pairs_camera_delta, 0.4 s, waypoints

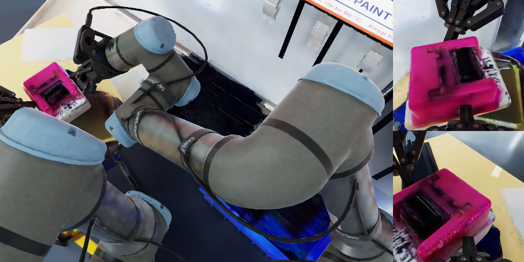R -302 -136 998, -75 17 64, 7 -94 33, 0. L -403 -61 968, 64 -9 76, 46 84 -30, 0. Camera 1903, 0 -33 -94

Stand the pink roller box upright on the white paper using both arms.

R: position x=-8 y=-17 z=+5 rotation rx=-0.5 ry=+0.6 rz=+3.1 grip=+1 | L: position x=-7 y=-26 z=+9 rotation rx=-0.5 ry=+0.8 rz=+3.3 grip=-1
